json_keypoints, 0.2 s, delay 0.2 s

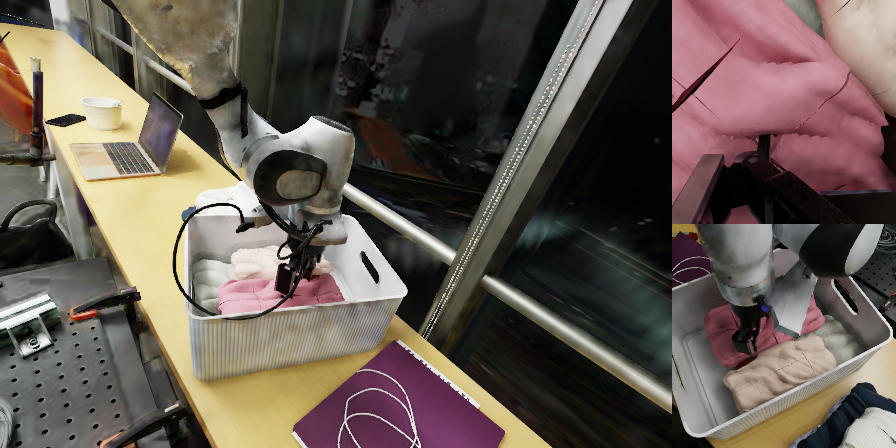R 617 -4 79, -2 -1 -100, 86 50 -2, 77. Camera 292 -411 548, 60 63 -49, 78 -58 21
{"arm": {"points": [619.2, -2.8, 199.3, 575.2, -28.2, 80.3, 658.8, 20.7, 78.3]}}

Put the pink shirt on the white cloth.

{"arm": {"points": [620.7, 0.7, 189.3, 578.4, -24.9, 69.5, 662.5, 25.1, 69.0]}}
